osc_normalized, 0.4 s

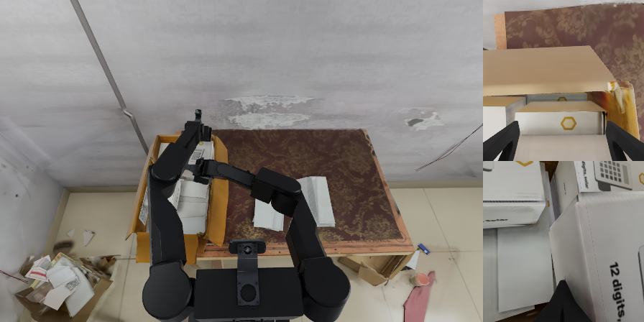R 534 203 236, 37 45 -81, 93 -20 31, 0. L 723 196 263, 43 -2 -90, -5 -100 0, 75. Camera -105 36 1309, 55 -3 -83, -2 -100 2

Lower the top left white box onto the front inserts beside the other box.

[0.002, -0.002, -0.003, 0.000, 0.000, 0.000, 1.00, -0.028, 0.000, -0.003, 0.008, 0.023, 0.007, -0.50]
